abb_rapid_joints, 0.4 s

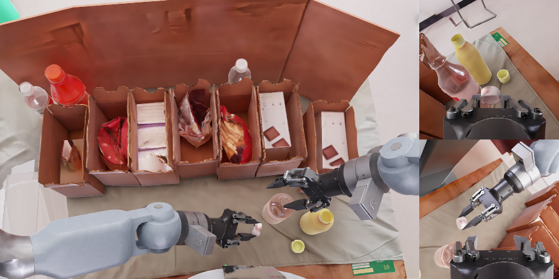R joints -122 -42 44 119 2 18 -1, 274 -101 292, -5 63 -77, 56 66 50, 63. L joints 33 -43 58 -104 6 5 15, 216 -66 136, 7 -76 -64, -89 24 -39, 34. Camera 119 50 1172, 31 1 -95, 2 -100 0
T_ROB_R: MoveAbsJ [-122.5,-42.4,44.1,119.1,1.6,18.4,-0.9], vmax, fine, tool0;
T_ROB_R: g_MoveTo 62.7;
T_ROB_L: MoveAbsJ [32.9,-43.3,58.2,-104.2,6.3,4.8,14.9], vmax, fine, tool0;
T_ROB_L: g_MoveTo 33.7;

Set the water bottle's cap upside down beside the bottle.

T_ROB_R: MoveAbsJ [-117.1,-45.7,43.8,123.8,21.9,8.5,-10.9], vmax, fine, tool0;
T_ROB_R: g_MoveTo 65.2;
T_ROB_L: MoveAbsJ [31.1,-49.0,63.2,-98.6,22.5,5.1,15.8], vmax, fine, tool0;
T_ROB_L: g_MoveTo 0.0;
